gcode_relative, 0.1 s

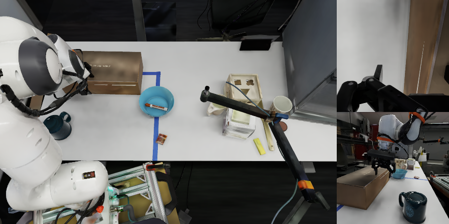R 521 -57 113, 9 -13 -99, 95 -29 12, 89. Camera -167 -259 1012, 43 -13 -89, -28 -96 0

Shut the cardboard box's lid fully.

G91 G1 X-3.2 Y0.6 Z18.8
